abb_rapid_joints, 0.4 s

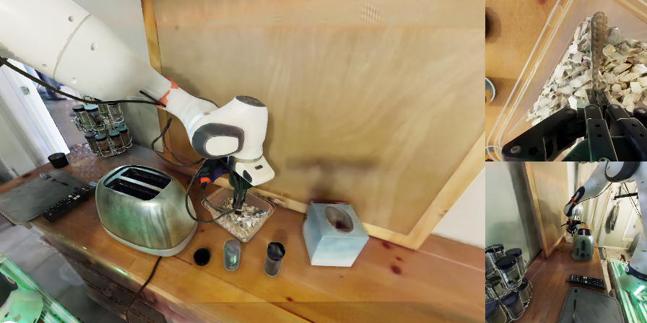R joints -22 24 -18 -109 8 128 30, 484 -378 55, -3 3 -100, 95 30 -2, 6. Camera 86 -565 546, 75 34 -57, 45 -89 5
MoveAbsJ [-21.5,23.6,-17.8,-109.2,8.1,127.7,30.2], vmax, fine, tool0;
g_MoveTo 5.7;

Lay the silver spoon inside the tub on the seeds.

MoveAbsJ [-21.7,23.5,-17.5,-109.5,8.8,128.5,29.0], vmax, fine, tool0;
g_MoveTo 0.4;
